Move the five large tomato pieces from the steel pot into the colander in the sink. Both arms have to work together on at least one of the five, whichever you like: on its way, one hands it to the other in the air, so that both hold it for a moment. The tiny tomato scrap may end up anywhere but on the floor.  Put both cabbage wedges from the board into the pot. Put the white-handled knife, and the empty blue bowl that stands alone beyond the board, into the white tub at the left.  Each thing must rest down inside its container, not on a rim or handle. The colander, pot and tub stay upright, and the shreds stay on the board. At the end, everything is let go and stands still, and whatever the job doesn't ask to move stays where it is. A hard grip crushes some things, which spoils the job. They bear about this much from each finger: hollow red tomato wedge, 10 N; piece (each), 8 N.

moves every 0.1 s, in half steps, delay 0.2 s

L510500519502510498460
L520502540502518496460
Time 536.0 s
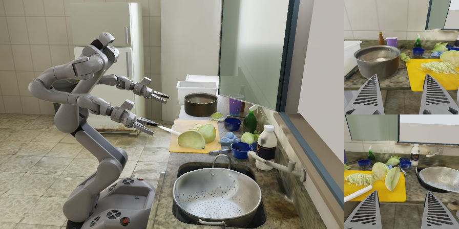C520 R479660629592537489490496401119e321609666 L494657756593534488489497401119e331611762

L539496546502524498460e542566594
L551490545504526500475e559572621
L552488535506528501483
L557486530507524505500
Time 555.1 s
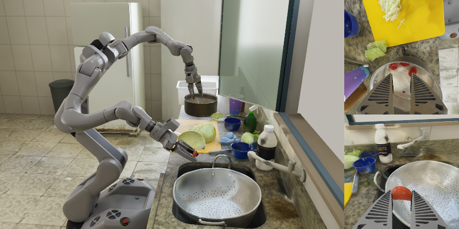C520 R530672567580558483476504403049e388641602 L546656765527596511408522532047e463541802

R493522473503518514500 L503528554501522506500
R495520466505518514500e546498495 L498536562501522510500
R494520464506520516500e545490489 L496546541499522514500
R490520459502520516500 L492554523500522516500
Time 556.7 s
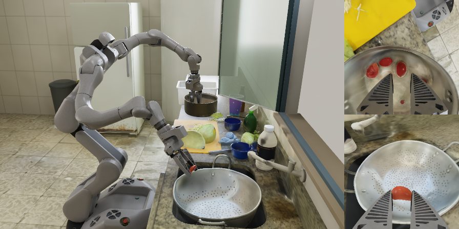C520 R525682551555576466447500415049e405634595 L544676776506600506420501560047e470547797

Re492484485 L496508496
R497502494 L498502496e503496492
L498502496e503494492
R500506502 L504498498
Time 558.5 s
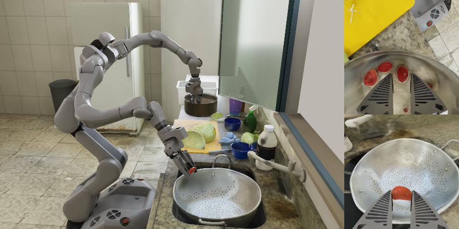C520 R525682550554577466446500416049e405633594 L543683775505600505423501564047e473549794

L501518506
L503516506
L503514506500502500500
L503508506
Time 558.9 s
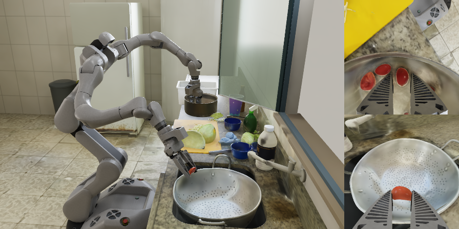C520 R525682550554577466446500416049e405633594 L543686775505600505424501565047e474551793

L501508506e505500489
L501510506e505500489
L504502500
L500500500
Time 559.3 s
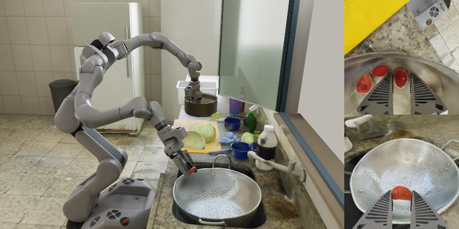C520 R525682550554577466446500416049e405633594 L542688775505600504424501565047e475552793

L500500500
hold
L505500506
L505500506
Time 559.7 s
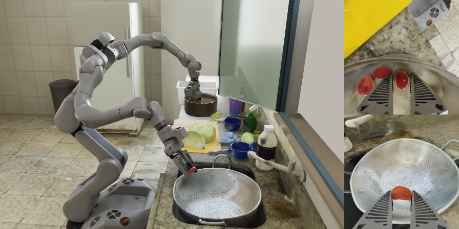C520 R525682550554577466446500416049e405633594 L542688774505600504425501566047e474551793

L505500508
L507500509
L507502511
L507502509
L502502504
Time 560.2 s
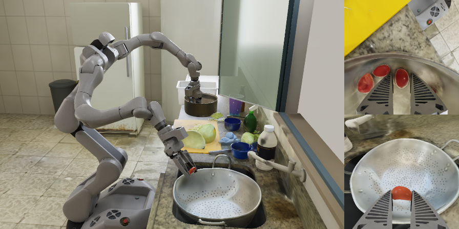C520 R525682550554577466446500416049e405633594 L543688776505600505424501565047e475552793

hold
hold
hold
L498502500500500502480
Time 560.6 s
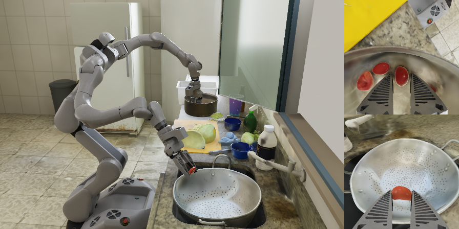C520 R525682550554577466446500416049e405633594 L544688777505600505424501565047e475552792

L500500500500500502480
L500500500500500500491
hold
hold
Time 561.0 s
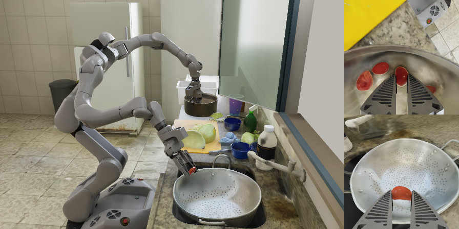C520 R525682550554577466446500416049e405633594 L543688776505600505425500566028e475552792

hold
R510518483500502502500 L502484502
R520536464 L502468502
R527540451500506500500 L500456500
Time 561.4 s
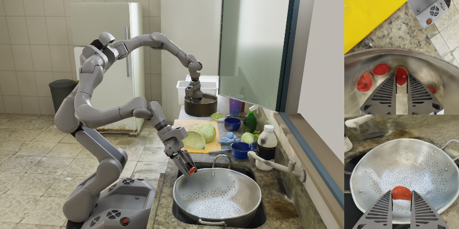C520 R526685548553577466446500416049e406633594 L544686777505600505424501565028e474551793

R527542449500506500500 L500454498498498502500
R531542451502506500500 L500454496496496502500
R521522466 L502470498
R521520466500504500500 L504468498494496499500
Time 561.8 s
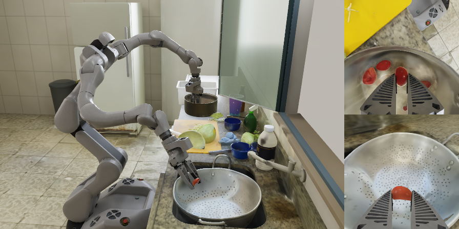C520 R530695540551578464444499417049e411632594 L544679777504600504423500564028e473548794

R524538459500504500500 L502460498492494501500
R529542449502506500500 L504452498490492501500e486478505
R521520468 L504470498494494501500
R521520468500504498500 L508468495494494499500
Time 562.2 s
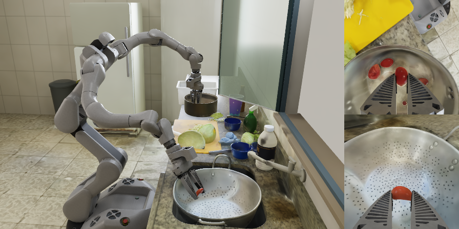C520 R534703532549579463441499419049e419631596 L544672776503600499420503560028e470546795

R522538460500504498500 L505464491490492499500
R524544455500506498500 L505458493490490499500
R521522470 L502470496492494501500
R518518478 L501478494494496501500e497486492
